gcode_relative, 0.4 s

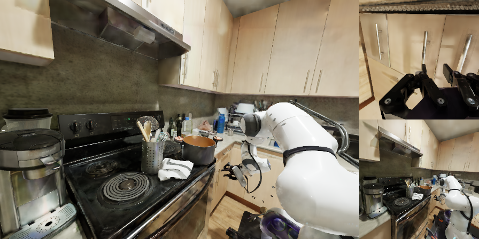R 618 392 390, 12 80 -58, -5 59 80, 39. Camera -376 149 967, 80 58 -17, 59 -80 6

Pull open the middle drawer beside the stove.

G91 G1 X3.1 Y5.5 Z-16.3 A2.1 B1.5 C-2.5 S39.7
